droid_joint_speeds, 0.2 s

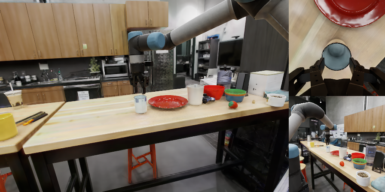R joints -160 -49 67 -107 -90 90, 659 385 131, 0 0 -100, -94 -34 1, 51. Camera -30 708 327, 85 -44 -29, -47 -88 -6

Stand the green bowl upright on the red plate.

[0.00, 0.01, -0.03, 0.04, 0.00, 0.00, 0.74]
